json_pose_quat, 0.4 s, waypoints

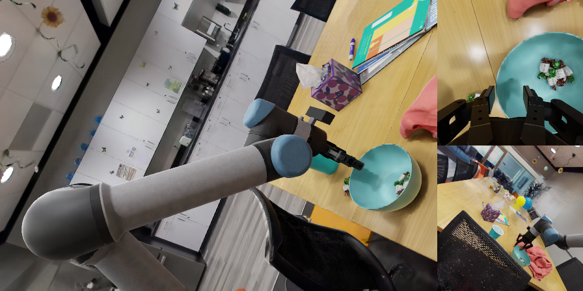R 526 -107 101, 0 -1 -100, -73 -68 0, 39. Camera 74 -546 568, 57 79 -21, 23 -40 -89
{"arm": {"position": [0.526, -0.107, 0.101], "rotation": [0.003, 0.916, -0.401, 0.001], "gripper": 0.039}}

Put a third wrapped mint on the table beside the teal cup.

{"arm": {"position": [0.450, -0.148, 0.106], "rotation": [0.000, 0.949, -0.314, -0.002]}}
